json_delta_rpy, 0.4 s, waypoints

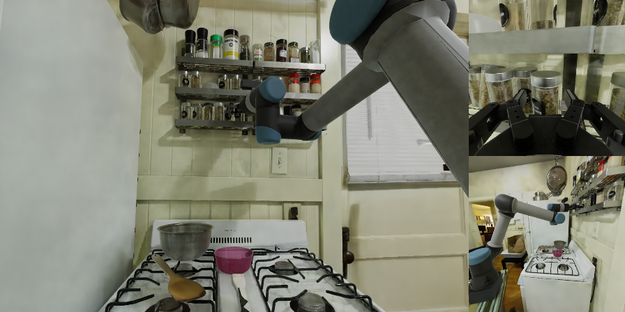R 813 120 536, 100 -5 0, -5 -100 0, 62. Camera -61 502 277, 92 -38 9, -38 -92 1

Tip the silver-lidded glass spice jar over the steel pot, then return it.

{"arm": {"position": {"x": 1.5, "y": -1.8, "z": 2.4}, "rotation": {"roll": 0.0, "pitch": -0.1, "yaw": -0.2}, "grip": 0.01}}
